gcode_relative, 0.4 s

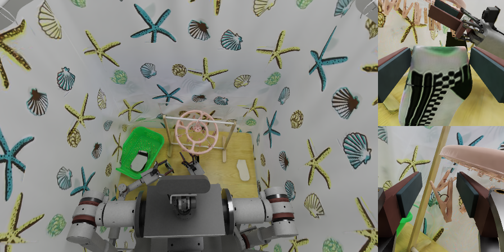R 413 2 245, 75 51 43, 40 -86 32, 45. L 342 102 189, 53 -84 -7, -85 -53 0, 69. Camera -95 -10 1450, 50 -2 -86, -2 -100 1

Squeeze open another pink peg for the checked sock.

T1 G91 G1 X5.3 Y1.8 Z1.9 A0.0 B0.0 C0.0 S46.2
T2 G91 G1 X0.0 Y0.0 Z0.0 A0.0 B0.0 C0.0 S63.9
